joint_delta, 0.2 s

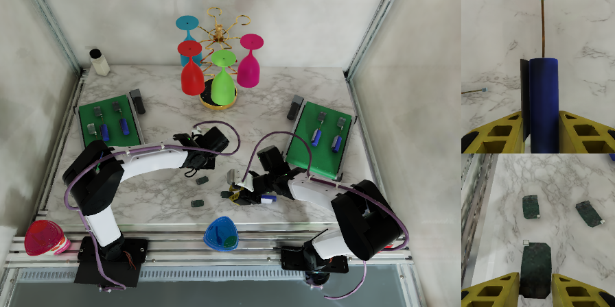R joints 35 82 32 -8 -43 -45, 179 -47 63, -5 78 -62, 100 6 -1, 23. L joints -47 101 66 -37 -23 -43, 299 66 67, 47 4 -88, 0 -100 -5, 22. Camera -175 -30 946, 49 0 -87, 4 -100 3

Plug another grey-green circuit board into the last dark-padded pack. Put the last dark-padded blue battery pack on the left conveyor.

R505498535487533542477 L552436433580584680478
